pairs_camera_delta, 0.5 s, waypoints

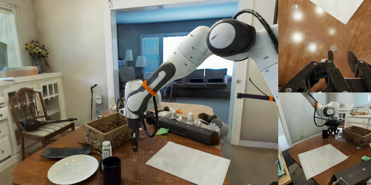R -18 282 892, 3 98 18, -5 19 -98, 28. Camera 533, -1 -98 -20

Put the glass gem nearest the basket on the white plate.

position x=-5 y=+60 z=+15 rotation rx=+0.5 ry=-4.1 rz=+0.3 grip=+1
